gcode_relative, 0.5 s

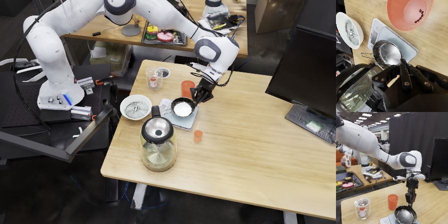R 611 -154 72, -44 -22 -87, 89 2 -46, 4. Camera 382 -863 974, 8 60 -79, 99 -13 1

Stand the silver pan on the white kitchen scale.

G91 G1 X-0.4 Y-0.1 Z0.0 A0.0 B0.0 C0.0 S0.0
